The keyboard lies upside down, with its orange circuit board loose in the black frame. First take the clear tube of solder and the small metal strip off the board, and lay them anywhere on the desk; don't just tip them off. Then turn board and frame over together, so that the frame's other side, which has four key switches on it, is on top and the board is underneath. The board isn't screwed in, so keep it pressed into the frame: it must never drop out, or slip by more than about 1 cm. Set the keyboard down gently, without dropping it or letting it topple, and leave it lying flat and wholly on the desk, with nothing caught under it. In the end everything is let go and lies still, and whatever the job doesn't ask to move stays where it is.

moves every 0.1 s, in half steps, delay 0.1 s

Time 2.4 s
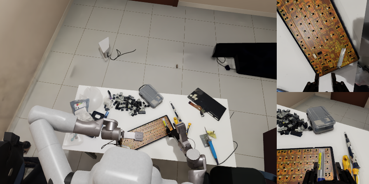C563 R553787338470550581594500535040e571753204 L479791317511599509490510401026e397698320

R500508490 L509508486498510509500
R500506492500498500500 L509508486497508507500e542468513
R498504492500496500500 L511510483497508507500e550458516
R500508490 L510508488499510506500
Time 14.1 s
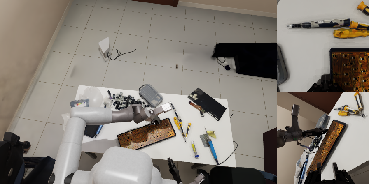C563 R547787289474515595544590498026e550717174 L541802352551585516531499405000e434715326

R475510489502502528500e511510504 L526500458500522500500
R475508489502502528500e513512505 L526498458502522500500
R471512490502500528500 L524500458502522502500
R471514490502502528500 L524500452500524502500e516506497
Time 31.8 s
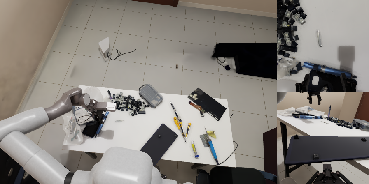C563 R524805275443514581580487558000e587727191 L452779349531595496488500401069e375684300

R458494495483490516500
R463494508488496513500
R456494516485498517500
R452492514484498520500
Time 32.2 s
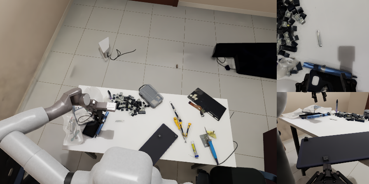C563 R516805274437519576578505563000e592727195 L452779349531595496488500401069e375684300

R445492518487496515500
R441494519490494512500
R440492527494494510500
R442492533495494505500
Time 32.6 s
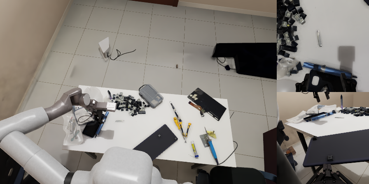C563 R506805276433521571574519564000e591731198 L452779349531595496488500401069e375684300

R445490538500494502500
R448488544504492499500
R452492545507490492500
R460492543510490490500
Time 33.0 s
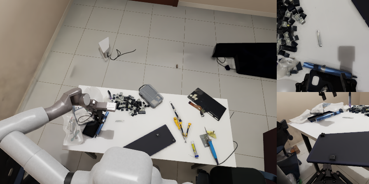C563 R495805283429523567571519568000e588737199 L452779349531595496488500401069e375684300

R472490533509494494500
R477492527507498496500
R479494525505500497500
R483494524
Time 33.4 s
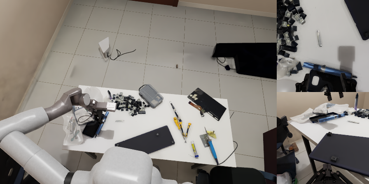C563 R490805289428524565569512572000e585742201 L452779349531595496488500401069e375684300

R489496517502500498500
R490496512
R488494513504500499500
R487494515
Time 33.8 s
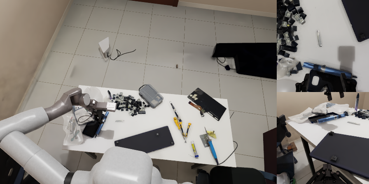C563 R488805291428524565569510572000e583744202 L452779349531595496488500401069e375684300

R489496515502502500500
R491498514
R492496512
R495496507
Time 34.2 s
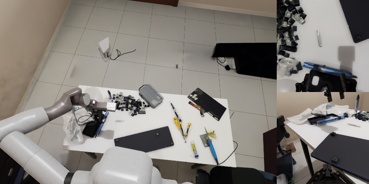C563 R486804294429524566570509571000e581745202 L452779349531595496488500401069e375684300

R497496503
R498496502
R498496502
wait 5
R505484497500502498500
R510466492499504496500
